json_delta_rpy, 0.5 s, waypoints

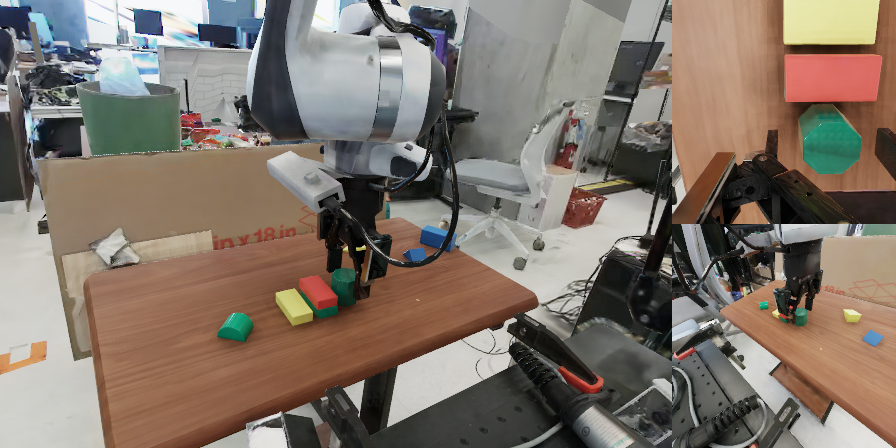R 549 17 30, 1 0 -100, 100 0 1, 68. Camera 121 301 339, 78 -47 -40, -49 -87 8

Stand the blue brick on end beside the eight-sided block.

{"arm": {"position": {"x": 13.3, "y": -34.3, "z": 52.0}, "rotation": {"roll": -3.1, "pitch": 0.4, "yaw": -8.7}, "grip": 0.70}}
